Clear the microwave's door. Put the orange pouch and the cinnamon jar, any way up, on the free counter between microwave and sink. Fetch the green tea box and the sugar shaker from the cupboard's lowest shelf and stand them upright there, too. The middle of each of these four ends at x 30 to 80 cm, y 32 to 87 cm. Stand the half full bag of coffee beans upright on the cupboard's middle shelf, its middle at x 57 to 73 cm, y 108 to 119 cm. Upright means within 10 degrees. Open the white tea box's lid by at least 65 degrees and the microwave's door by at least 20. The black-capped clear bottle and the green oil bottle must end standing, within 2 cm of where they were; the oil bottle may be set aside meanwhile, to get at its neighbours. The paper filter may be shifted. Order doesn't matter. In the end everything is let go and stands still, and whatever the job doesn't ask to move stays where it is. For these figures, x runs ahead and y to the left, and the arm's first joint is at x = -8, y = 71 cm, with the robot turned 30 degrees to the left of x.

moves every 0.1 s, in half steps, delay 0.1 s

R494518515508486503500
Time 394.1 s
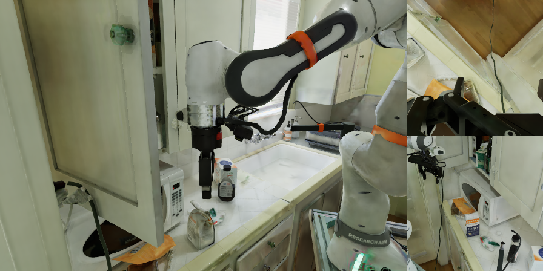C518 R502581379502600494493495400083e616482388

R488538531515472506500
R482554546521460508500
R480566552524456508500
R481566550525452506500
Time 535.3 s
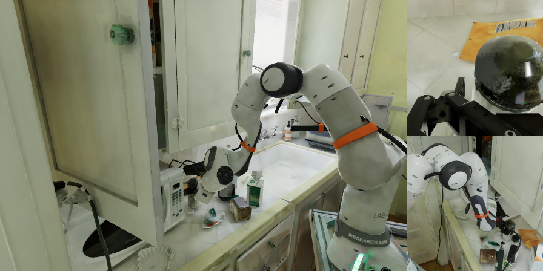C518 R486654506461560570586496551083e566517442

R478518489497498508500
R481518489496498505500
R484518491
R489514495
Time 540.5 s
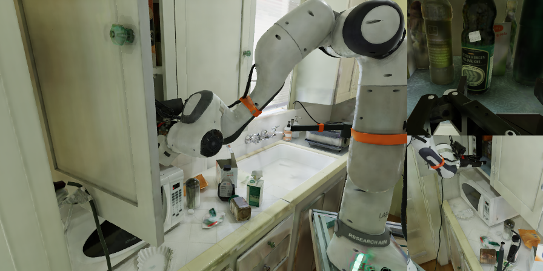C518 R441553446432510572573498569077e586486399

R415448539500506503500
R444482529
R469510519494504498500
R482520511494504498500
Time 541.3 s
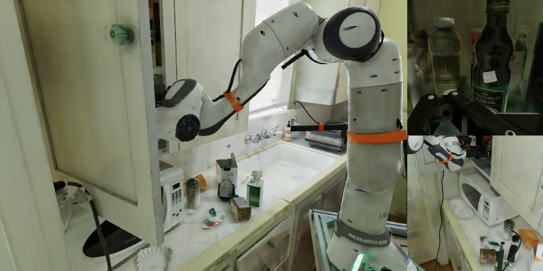C518 R431547451433508574574499567077e580489404

R497504500
hold
hold
hold
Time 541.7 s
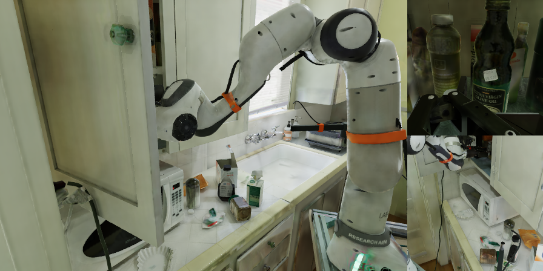C518 R431547451434509574575500567077e579489404

hold
hold
R480500520500510500500
R461500541500518500500
R455500542502520501500
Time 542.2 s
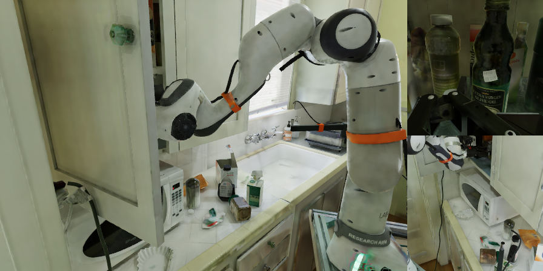C518 R430546453436509576577500564077e577490405

R448506548502514501500
R450510548500510500500
R456506550500506500500
R469502537
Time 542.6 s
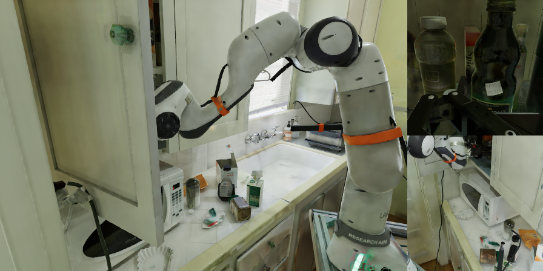C518 R424547459440510579580500560077e572494408

R474500528
R476500522
R478498521
R479500519
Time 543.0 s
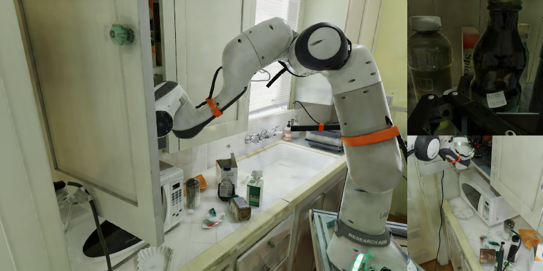C518 R421548463442510581581500559077e568497411

R480500518
R480500518
R480500518
R480500518
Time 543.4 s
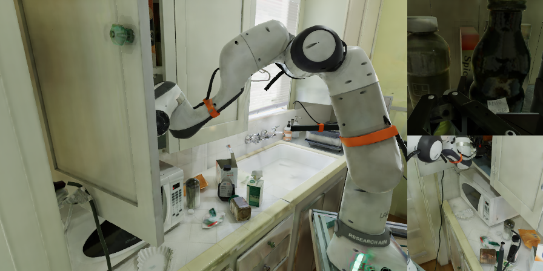C518 R419548466442511581582500558077e567498412

R483498513
R485498507
R488496503
R490496503
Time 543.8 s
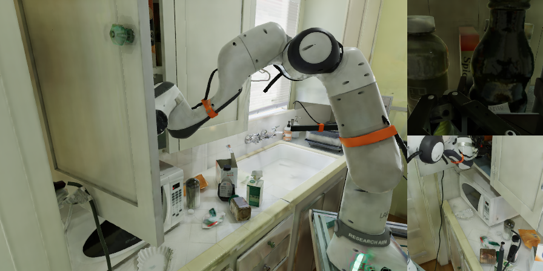C518 R418548467443511581582500558077e566499413

R492496501
R492496501
R493498503
R496500502
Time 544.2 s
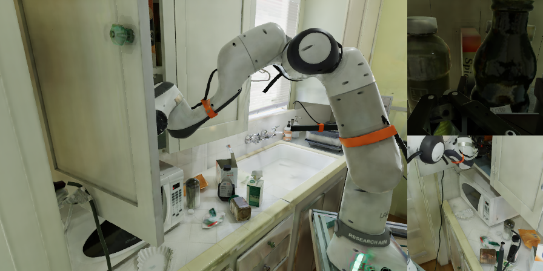C518 R417548467442510581581499559077e565499413

hold
hold
hold
hold
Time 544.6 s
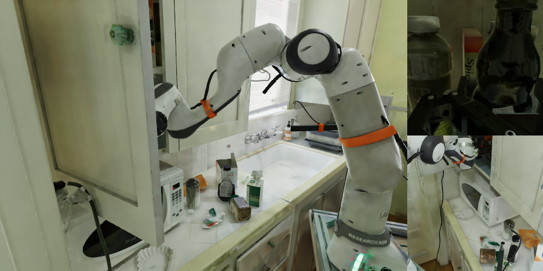C518 R417548467441509580581499559077e565500414

hold
hold
hold
hold
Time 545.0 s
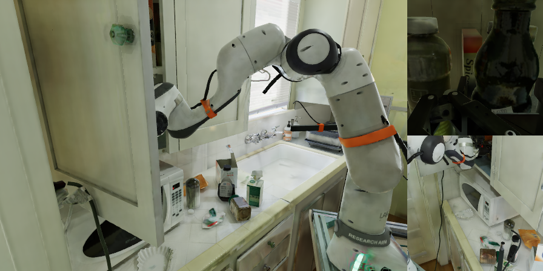C518 R417548468441509580581500559077e565500414

hold
R501498498500500500460
R501498498500500500460
R501498498500500500460
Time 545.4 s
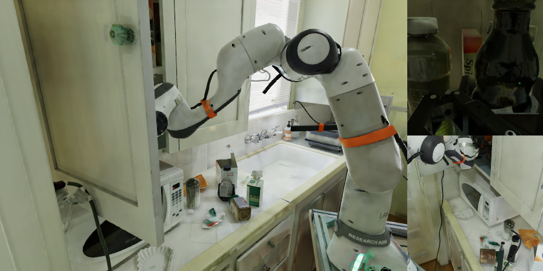C518 R417548468441509580581500559065e565500414

R501500498500500500460
R501500498500500500460
R501500498500500500460
R501500498500500500460
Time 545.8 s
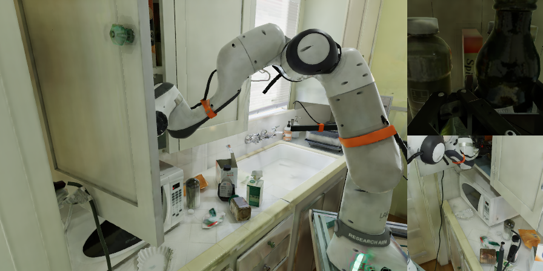C518 R417548468441509580581500559063e565500414

R501500498
R501500498
R501500498
R500500500
R502492497
R504484495
R506476492
R509468491
R509468494
R511468498
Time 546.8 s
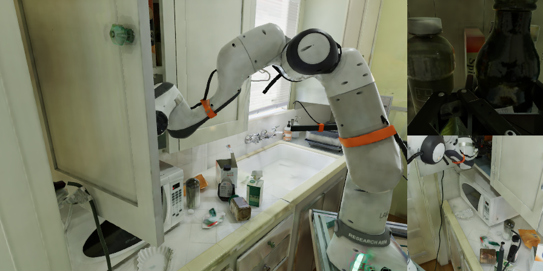C518 R416548466440510580580500560063e565500414

R512468501
R513468502
R513468502
R512470501
